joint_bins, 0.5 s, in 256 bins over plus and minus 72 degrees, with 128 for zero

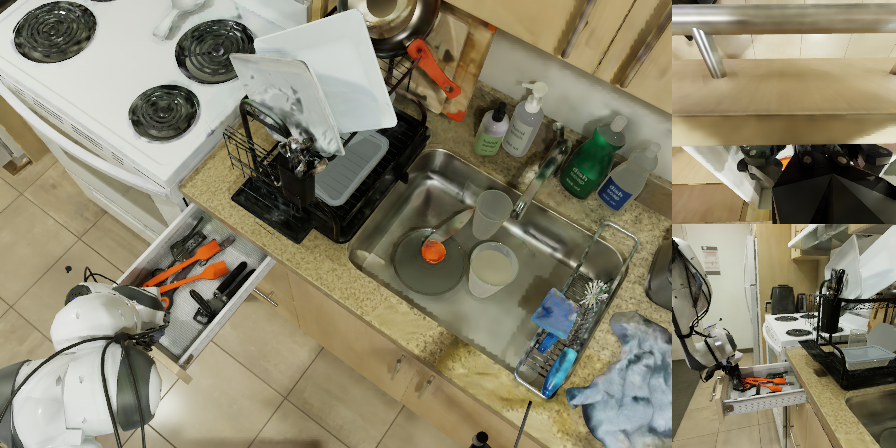R joints -3 37 10 -123 -68 161 108, 559 90 -131, 23 -18 -96, 61 79 0, 13. Camera 112 -353 1273, 44 1 -90, -1 -100 -1

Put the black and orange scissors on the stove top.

105 122 149 123 160 121 85 0
